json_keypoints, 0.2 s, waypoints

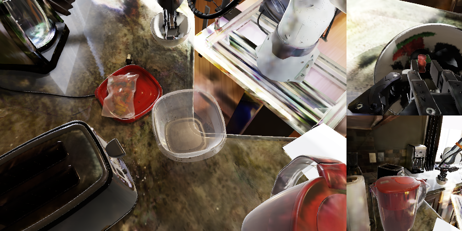R 235 -273 30, 1 0 -100, 57 82 0, 24. Camera 590 139 554, -30 -33 -89, -74 67 0
{"arm": {"points": [233.9, -272.9, 149.6, 222.0, -290.9, 29.5, 247.5, -254.6, 29.7]}}

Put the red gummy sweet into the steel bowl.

{"arm": {"points": [232.9, -271.4, 209.2, 220.6, -290.1, 89.1, 246.4, -253.3, 89.2]}}
